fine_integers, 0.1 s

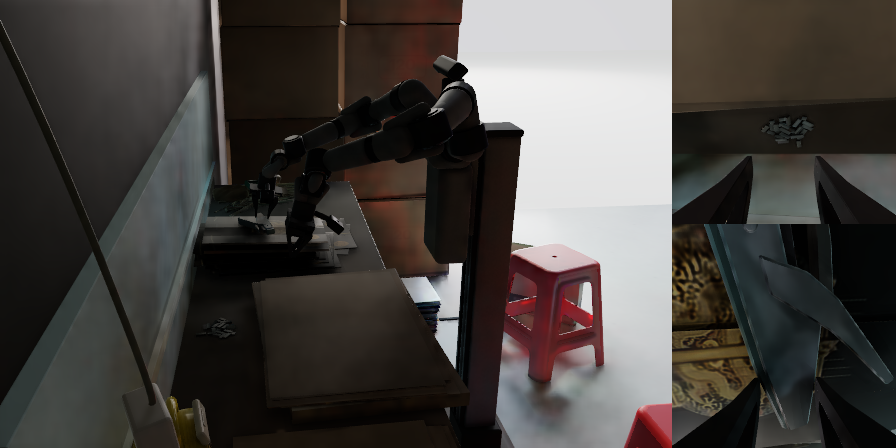R 508 -285 147, 17 0 -98, 98 3 17, 35. L 429 184 213, 26 0 -96, 0 100 0, 39. Camera 485 1799 872, -10 -93 -34, -99 10 0
50774,-28535,14677,20967,21623,1869,3506,42872,18416,21348,-17,28737,-46,3852

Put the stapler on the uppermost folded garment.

50839,-28842,14361,21025,21517,1850,0,42887,18413,21375,-16,28732,-46,3968
